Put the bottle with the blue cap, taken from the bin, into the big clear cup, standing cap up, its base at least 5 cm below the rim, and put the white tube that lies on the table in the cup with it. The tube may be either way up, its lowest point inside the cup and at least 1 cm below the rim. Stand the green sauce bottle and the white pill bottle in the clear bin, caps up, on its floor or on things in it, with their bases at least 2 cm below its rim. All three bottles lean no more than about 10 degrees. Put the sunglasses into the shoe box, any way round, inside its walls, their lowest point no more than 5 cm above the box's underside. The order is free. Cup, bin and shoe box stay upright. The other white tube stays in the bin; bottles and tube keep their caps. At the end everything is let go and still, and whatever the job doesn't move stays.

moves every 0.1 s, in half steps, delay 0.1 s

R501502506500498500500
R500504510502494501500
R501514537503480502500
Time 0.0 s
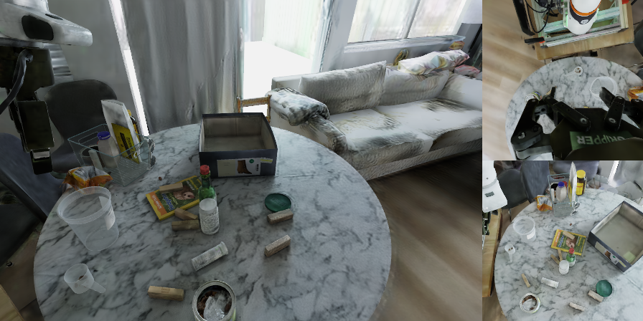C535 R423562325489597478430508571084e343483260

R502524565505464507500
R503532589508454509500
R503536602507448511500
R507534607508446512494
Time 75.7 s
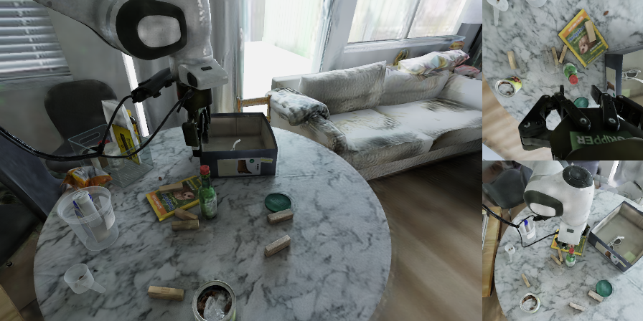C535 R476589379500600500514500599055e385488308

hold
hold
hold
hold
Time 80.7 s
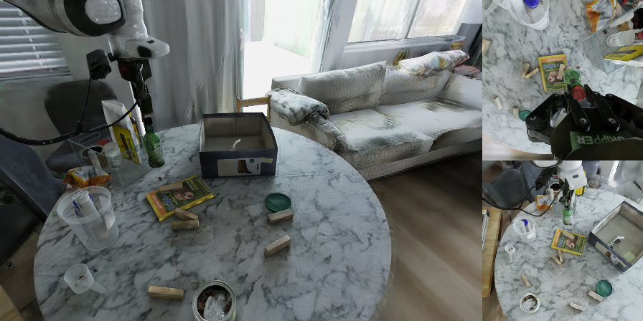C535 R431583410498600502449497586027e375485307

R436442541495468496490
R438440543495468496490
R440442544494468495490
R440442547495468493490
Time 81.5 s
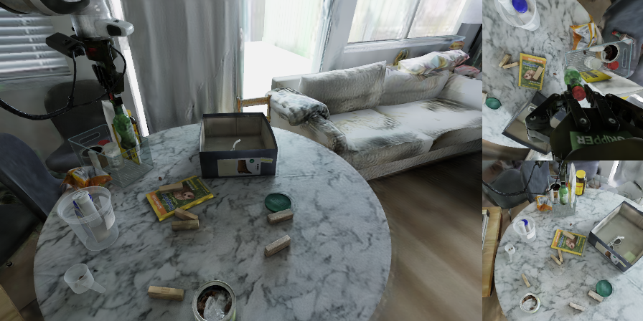C535 R406574424498600502424497565027e370485310

R480470535494482495490
R490480528495484493490
R495486522495486493490
R499486520497488495490
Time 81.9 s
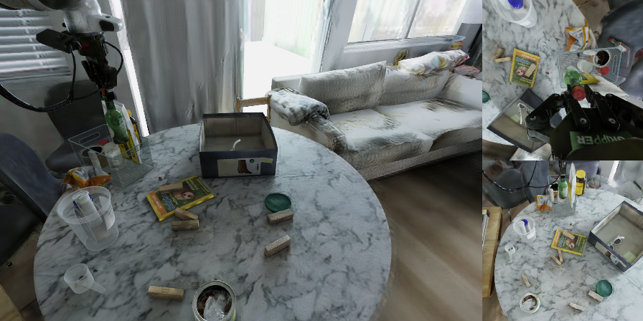C535 R401574428498600501418497558027e370486312

R501484518497490495490
R505482519497490495490
R504480521497492495490
R504480521498492493490
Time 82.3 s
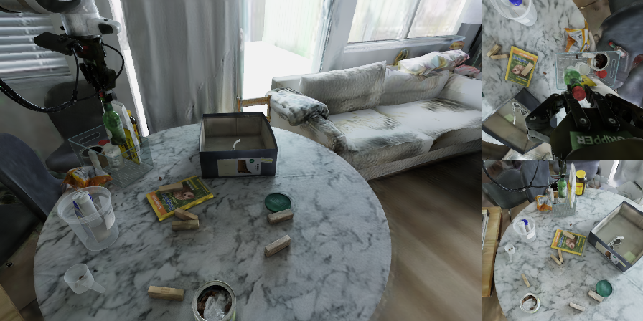C535 R398576429497600501415497553027e370487314

R505480519498494493490
R510478516498496493490
R514476514498498493490
R518474512498498493490
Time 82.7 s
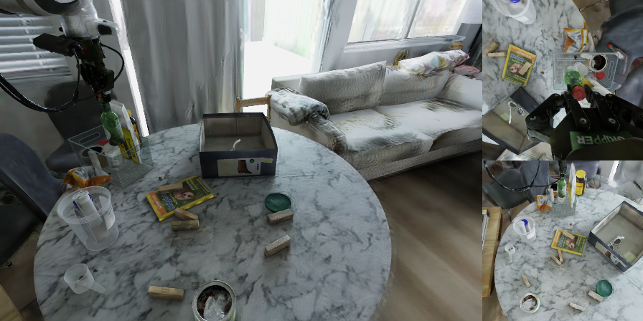C535 R396576430497600500414497551027e370487314

R520474511498500493490
R520474511499500494490
R518474509498500493490
R517476508
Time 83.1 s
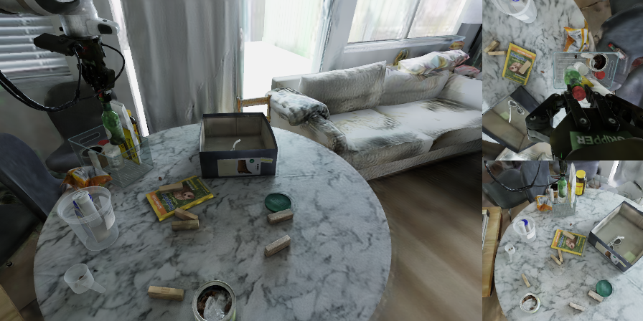C535 R397575431499600501414498551027e370487315

R512482504
R508490503
R503496500
R500502500
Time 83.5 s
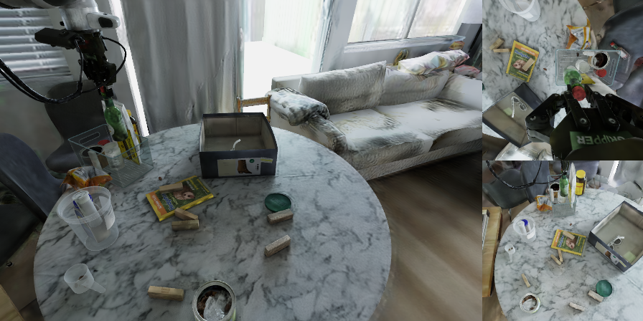C535 R399573432500600500414500550027e370488316

hold
hold
hold
hold
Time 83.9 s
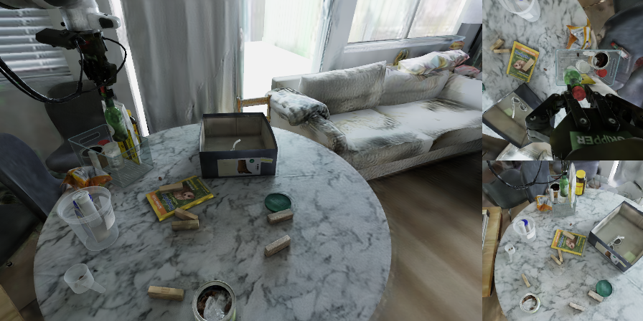C535 R399573432500600499414501551027e370488316

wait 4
R500526497
R499552494
R499582494
R501602498
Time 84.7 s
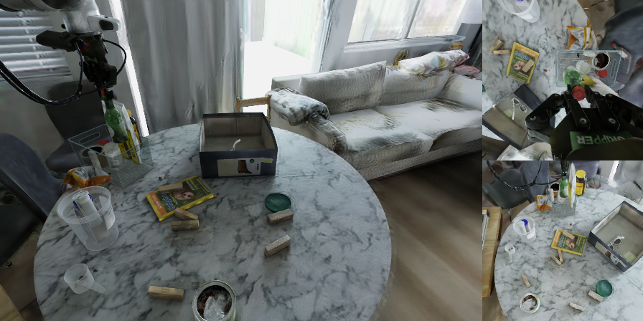C535 R399577431500600498414501551027e370489317

R501612498
R502612501
R501608498
R501604498
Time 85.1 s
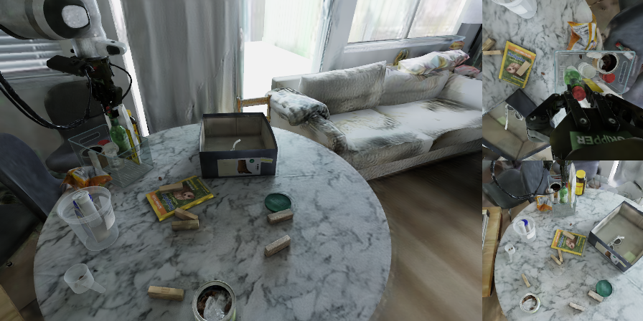C535 R399593431500600498414501551027e372491321

R501590498
R501578498
R503558500
R503544500
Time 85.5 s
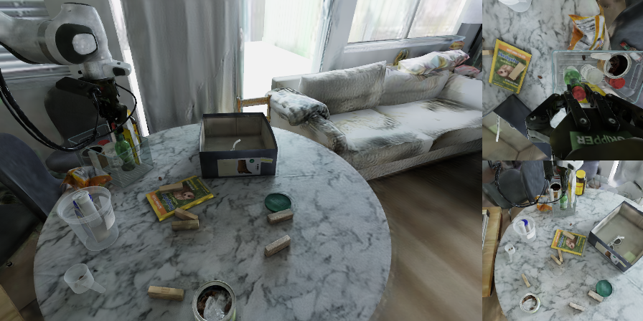C535 R398606431500600498414501551027e373493324

R503526500
R501514498
R501508498
R501506498
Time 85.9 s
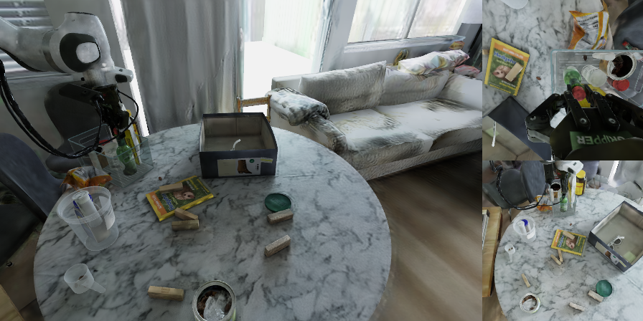C535 R399608431500600498414501551027e373494325

R501506498
R501506498
R501504496503500500524
R501502496503500500524
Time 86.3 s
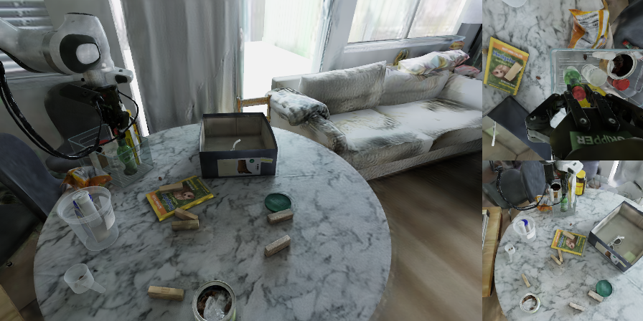C535 R399609432500600499414501551027e373494325

R499502494502500501524
R499502492500500500516
R499500492499500502507
R499500494
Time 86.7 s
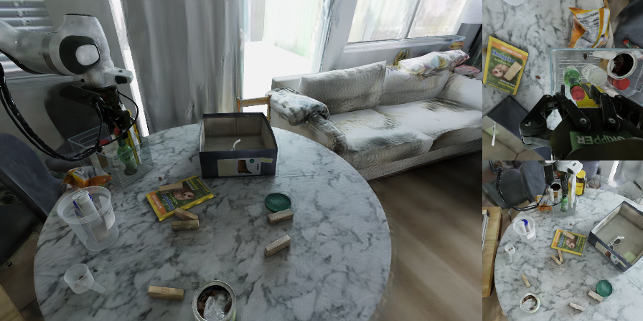C535 R399609431500600500414501551051e373494325

hold
hold
hold
hold
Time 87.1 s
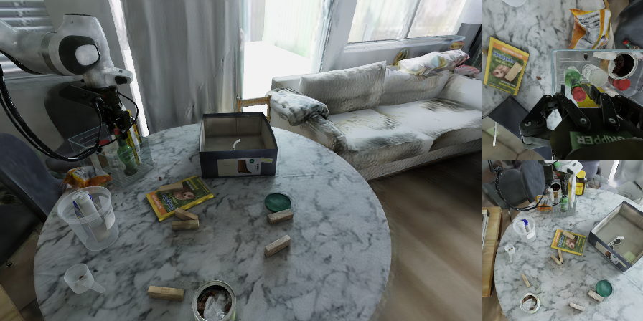C535 R399609431500600500414501551051e373493324

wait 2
R497462500
R497426500
R496384492499500502533
R493356487499500502533
R486348466500500503531
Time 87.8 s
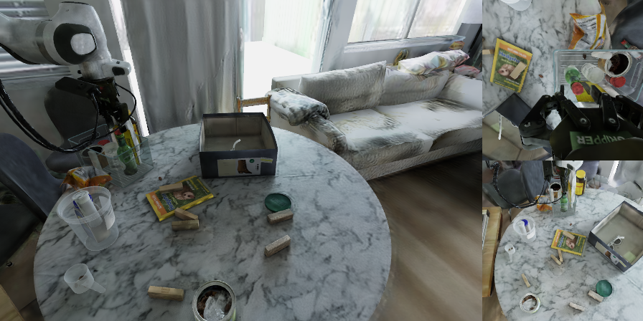C535 R399597430501600500414501551063e371490320

R480354448500500503521
R482400455500500503512
R486446469
R489486481
